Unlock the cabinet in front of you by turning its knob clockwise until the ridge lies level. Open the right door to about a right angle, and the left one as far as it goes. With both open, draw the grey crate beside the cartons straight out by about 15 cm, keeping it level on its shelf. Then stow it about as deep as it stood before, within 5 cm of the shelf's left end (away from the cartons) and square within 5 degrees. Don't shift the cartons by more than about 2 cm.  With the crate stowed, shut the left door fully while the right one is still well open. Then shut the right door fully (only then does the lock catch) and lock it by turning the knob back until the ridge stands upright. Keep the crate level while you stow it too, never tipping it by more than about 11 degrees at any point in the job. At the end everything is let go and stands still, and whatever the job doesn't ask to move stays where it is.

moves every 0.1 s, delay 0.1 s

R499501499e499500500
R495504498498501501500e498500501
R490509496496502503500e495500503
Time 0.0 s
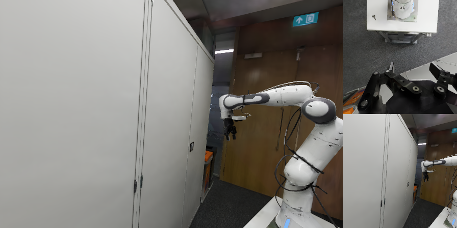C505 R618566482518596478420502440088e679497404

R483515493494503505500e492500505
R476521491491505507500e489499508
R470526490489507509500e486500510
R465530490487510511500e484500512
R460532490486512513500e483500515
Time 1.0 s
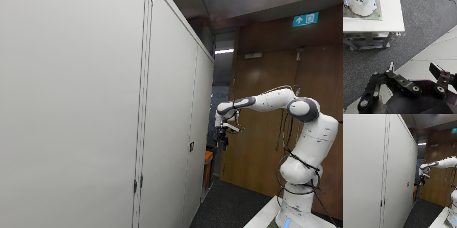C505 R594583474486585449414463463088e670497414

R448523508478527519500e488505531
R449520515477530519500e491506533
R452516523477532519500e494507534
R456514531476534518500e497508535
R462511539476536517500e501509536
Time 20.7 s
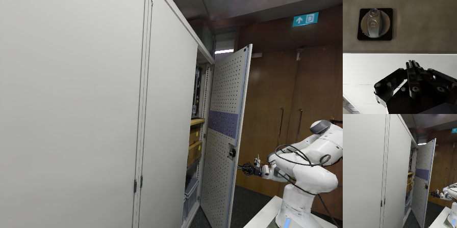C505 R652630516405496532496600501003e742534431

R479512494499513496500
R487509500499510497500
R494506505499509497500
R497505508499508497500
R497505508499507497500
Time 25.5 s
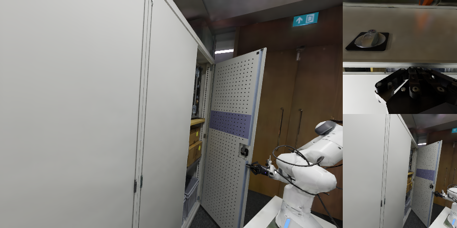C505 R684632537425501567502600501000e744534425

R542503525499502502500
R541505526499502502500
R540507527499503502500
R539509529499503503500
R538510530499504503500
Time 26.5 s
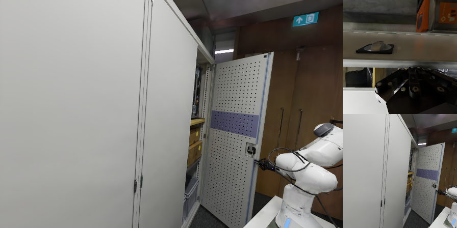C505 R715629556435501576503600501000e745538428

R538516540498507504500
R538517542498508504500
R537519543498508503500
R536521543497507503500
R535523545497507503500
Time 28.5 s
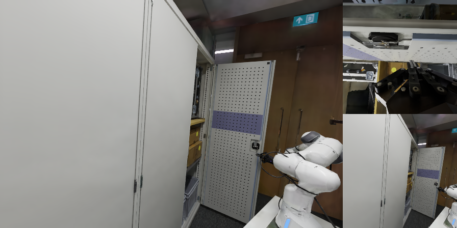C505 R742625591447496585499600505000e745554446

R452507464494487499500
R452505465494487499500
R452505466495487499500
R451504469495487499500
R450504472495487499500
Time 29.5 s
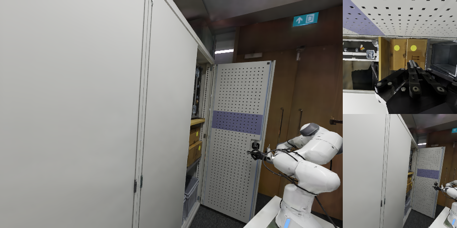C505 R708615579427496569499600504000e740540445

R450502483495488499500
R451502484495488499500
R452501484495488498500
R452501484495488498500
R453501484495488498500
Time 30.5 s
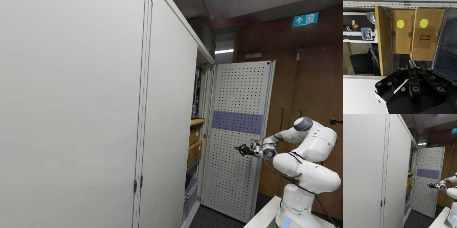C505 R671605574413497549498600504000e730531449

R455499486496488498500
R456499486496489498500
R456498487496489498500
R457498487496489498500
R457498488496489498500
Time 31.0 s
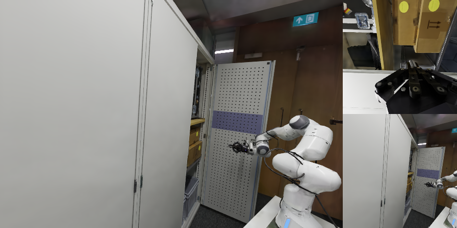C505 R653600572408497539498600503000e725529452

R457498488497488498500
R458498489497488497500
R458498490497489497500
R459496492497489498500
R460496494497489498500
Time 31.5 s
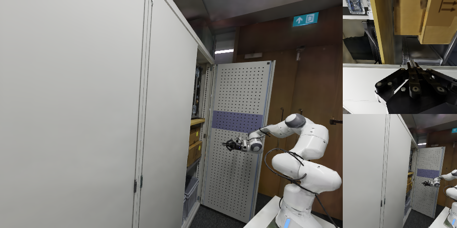C505 R635595568404497527498600502000e720527456

R460495495497489498500
R460495496498489498500
R460495497498489498500
R460495497498489498500
R460495497498490498500
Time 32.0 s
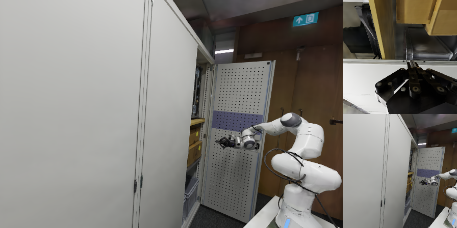C505 R617590565401497515498600502000e714526460

R460495498498490498500
R460496498498490498500
R460496499498490498500
R460497500497490498500
R460497501497490498500
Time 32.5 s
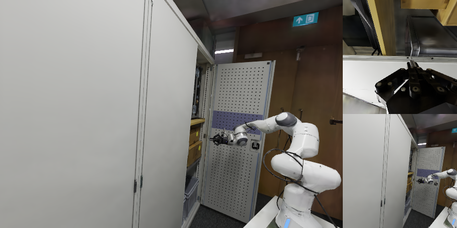C505 R599584562400498503498600502000e707526464

R460498502498490498500
R460498503498490499500
R460499504497490499500
R461501505497490500500
R465504507497491500500
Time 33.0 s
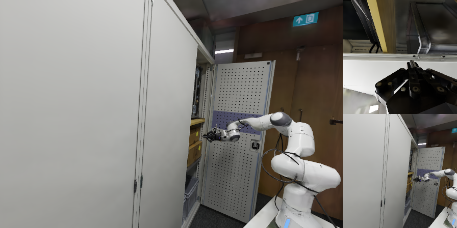C505 R581577559400500491500600502000e699527469

R475508509497493500500
R481511510497494500500
R485512510497495500500
R488513510497495499500
R489514510497495499500
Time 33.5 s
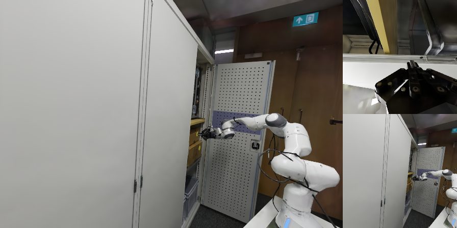C505 R570573557401499483499600502000e693530473

R491515510497496499500
R493516511497497499500e486516513
R495517511497497498500e486514512
R495517511497497498500
R495515510497498498500
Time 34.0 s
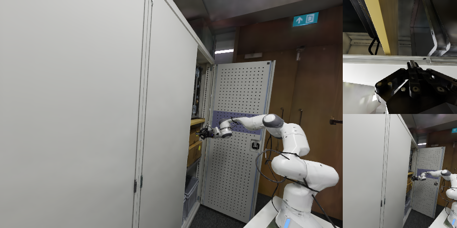C505 R565571557402499479498600502000e689531475

R496515510497498498500
R499517510497499498500
R502519510497499498500
R504520511497499498500
R504520511497499498500
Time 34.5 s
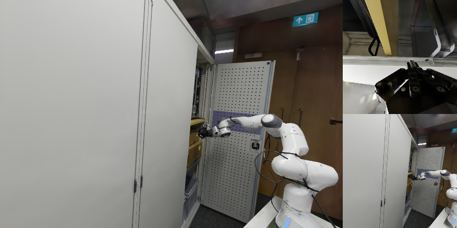C505 R563570557403499478498600502000e687532476

R504520511497500498500
R503518509
R501513505
R500506503
hold
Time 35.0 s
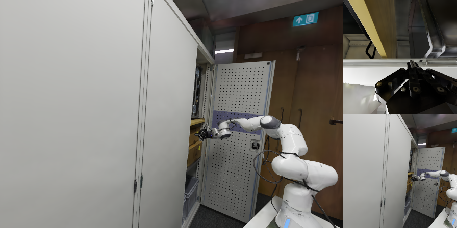C505 R564575560402500478500600500000e686534477

R500498500
R500497499
R500498498
R501499497
R501500497
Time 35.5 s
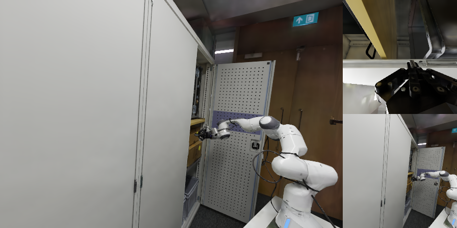C505 R564575560403499478499600499000e686535478

R501500497
R501500497
R501500497
R501500497
R501500497
R501501498
R501501499
hold
R502501501
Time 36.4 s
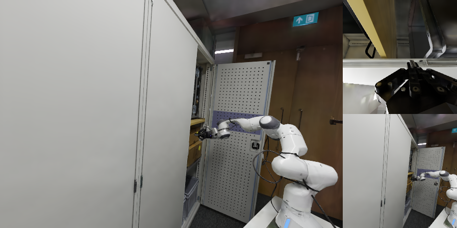C505 R563575559403500477500600500000e686535478

R502501501
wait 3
R499499501
R499499501
R484499497
R470499493
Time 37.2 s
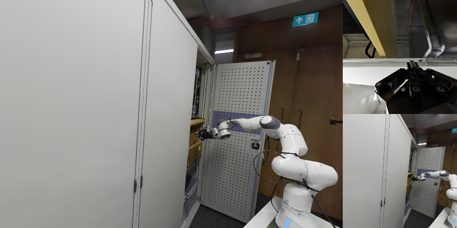C505 R564575559403500477500600500000e686535478

R462500492
R453500491
R450500492
R455499495
R455499497499502503500
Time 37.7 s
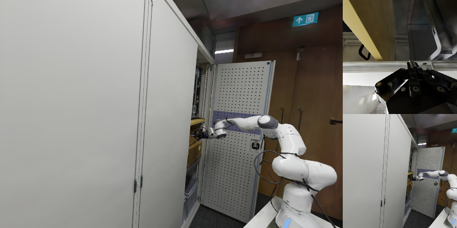C505 R551576554403502476502600500000e681534478

R454498499499502503500e469511506
R456498502499502504500e470512506
R500500500500500500500
R500500500
R508500502
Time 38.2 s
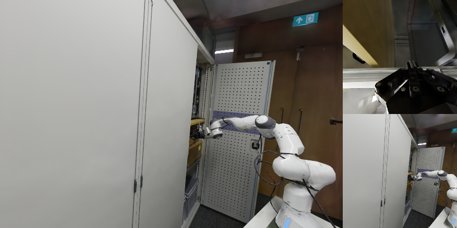C505 R542576552403503477503600500000e676534478

R507498502
R504498500
R502499498e506504503
Re506505503
hold
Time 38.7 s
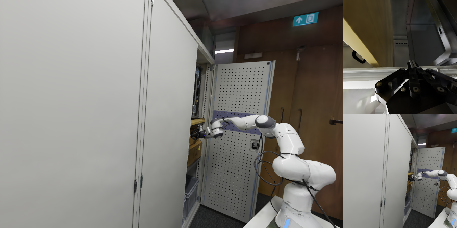C505 R544576552403504477504600501000e676533477

hold
hold
R498501501
R498502501
R498502501
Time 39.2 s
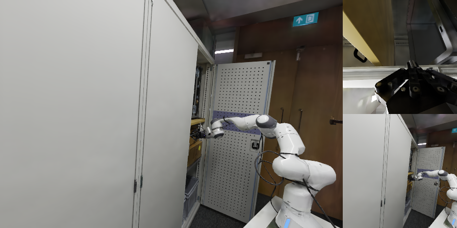C505 R545575552403503477504600500000e677533477

R497502502
R497501502
R498500502
R499500503
R500499504
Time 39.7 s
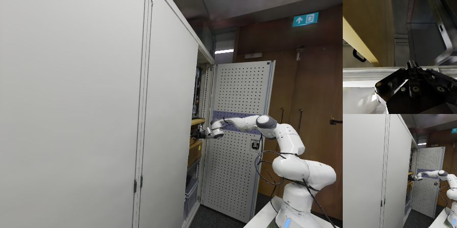C505 R544576551403503476503600500000e678534478

R500499504
R500499503
R500500502
hold
hold
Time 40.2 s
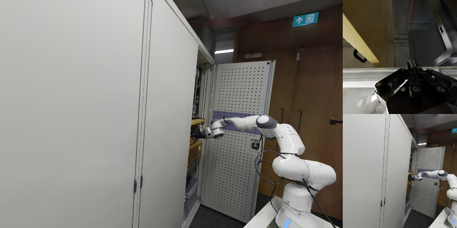C505 R545575552403503477503600501000e678534478

hold
R497501504e496502501
R493501509e492506504
R491501511500501499500e490508505
R493501509e492507504
R495501505
R498500503
R500500502
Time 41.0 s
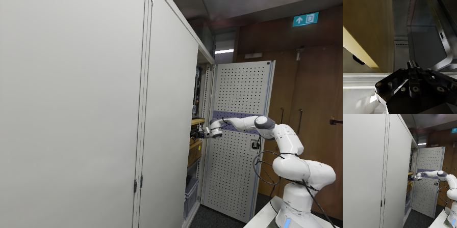C505 R542576554403503478503600502000e676536479

hold
hold
R494501498498499499540
R487500496498499501540
R481500494499500502540
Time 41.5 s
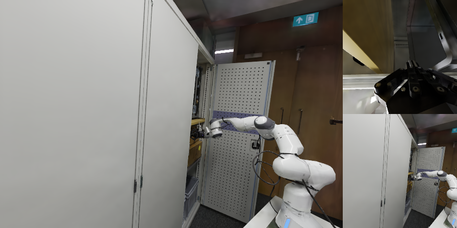C505 R542576555403504477504600501008e675536479

R477500493499500503540
R481499493499500504540
R485497494499500504540
R495496494499500504536e497499499
R503494494499499504527
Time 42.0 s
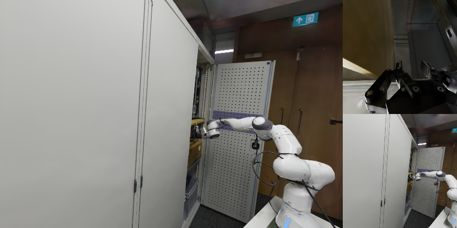C505 R535577551403503476503600500056e672538480

R513494491500498504517
R521494486500496504508
R533495479500493504500
R543496471500491505500
R540496471500492504500
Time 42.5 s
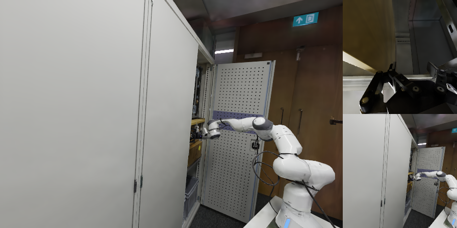C505 R538576550404500472500600498078e673538480

R543497465500492504500e525476485
R543497458500491504500e525474483
R544496455500490505500
R545496451500491506500
R545496450499492506500
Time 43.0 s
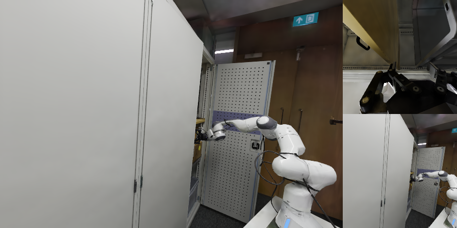C505 R551576542407494462495600496078e681536479

R545496450499493506500
R544494450499494506500
R543493449499494506500
R541492449499495506500
R540492449499496507500
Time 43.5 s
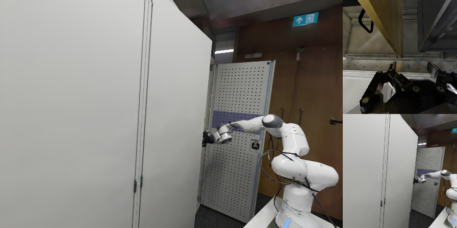C505 R565577528412487454490599492078e690531475

R539492448499496507500
R538492448499496507500
R537492448498496507500
R536492447498497507500
R534493446498496507500
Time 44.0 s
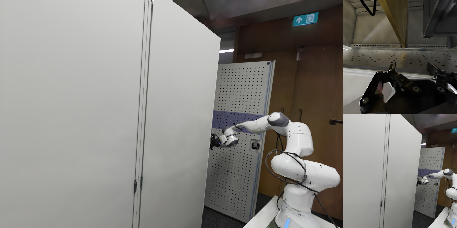C505 R578576514417480448484598487078e697527469

R532493443498496507500
R530493441499496507500
R528494439499496507500
R526494436499495507500
R524495433499494507500
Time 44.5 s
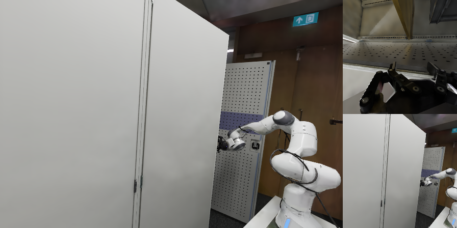C505 R590576501421472446478596481078e702523463

R522495432499494507500
R519495430498494507500
R517495428498495507500
R519496432498496506500
R524495439499498506500
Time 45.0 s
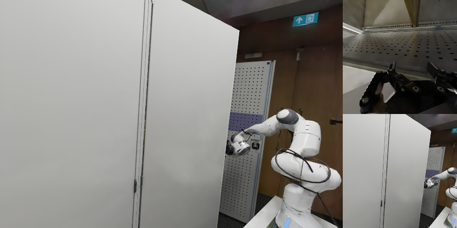C505 R597575482428463441473593474078e704519458

R526495442499498506500
R526495444498499506500
R524495444498499507500
R522495443498499507500
R520495445498499507500
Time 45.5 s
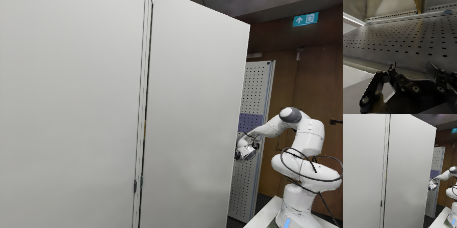C505 R604575464434456440469590468078e705515453

R518495449498499506500
R517495452499500505500
R514495458500501504500
R513495463501502503500
R511495467502503502500
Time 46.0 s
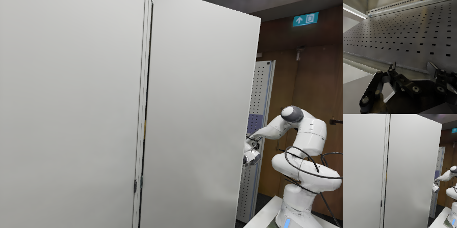C505 R609575449438450439466587463078e705513449

R511496470502503502500
R510497472502503502500
R509497474502503502500
R508497476502503502500
R508496477502503502500
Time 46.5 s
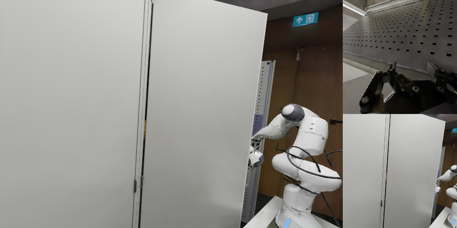C505 R611575441439450439466586463078e702509445

R507496479502503502500
R507497479502503502500
R507497480501503502500
R507497478501503502500
R500498492501504501500e480489487
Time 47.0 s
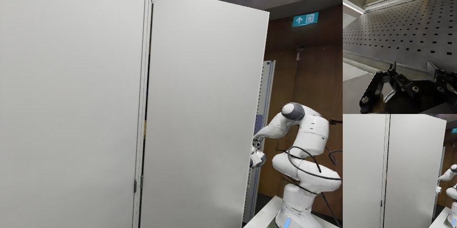C505 R612575438438451439466587465078e699507442

R494500506502506500500
R489501520502507499500
R484501534503509498500
R480502544504510498500
R478502548503510498500
